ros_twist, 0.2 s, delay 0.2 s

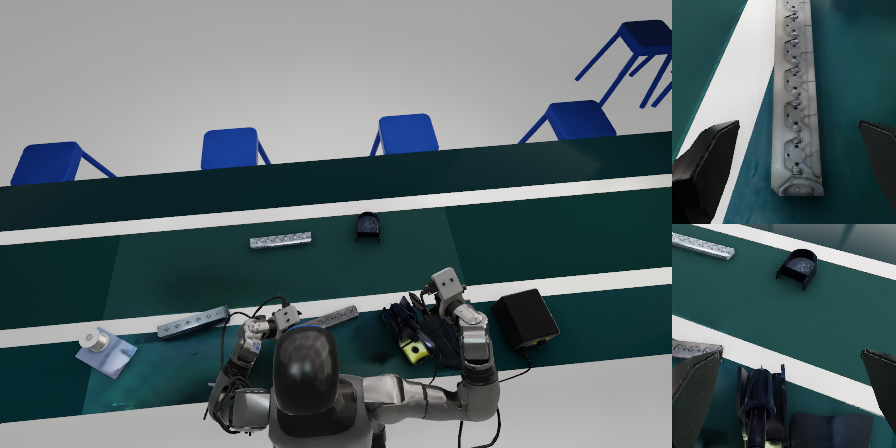R 233 -275 264, 76 32 -57, 38 -93 -2, 82. L 232 45 46, 19 -74 -65, -97 -26 1, 73. Camera -98 -43 1153, 51 -3 -86, -9 -100 -2

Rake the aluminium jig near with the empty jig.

right_twist: {linear: {x: 0.000, y: 0.000, z: 0.000}, angular: {x: 0.00, y: 0.00, z: 0.00}}
right_gripper: {position: 0.082}
left_twist: {linear: {x: 0.004, y: -0.016, z: -0.025}, angular: {x: -0.01, y: -0.02, z: 0.00}}
left_gripper: {position: 0.058}
